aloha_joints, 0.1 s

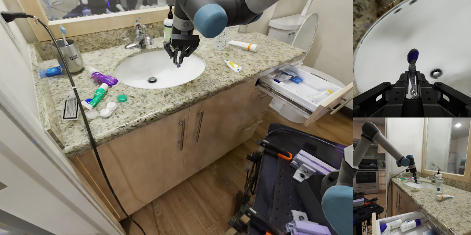R joints -154 -61 103 -148 -93 200, 543 403 41, 28 8 -96, -10 99 5, 12. Camera -130 425 377, 70 -3 -71, -1 -100 3
[-2.684, -1.068, 1.790, -2.584, -1.619, 3.495, 0.14]

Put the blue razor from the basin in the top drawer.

[-2.826, -1.305, 1.990, -2.547, -1.574, 3.299, 0.00]
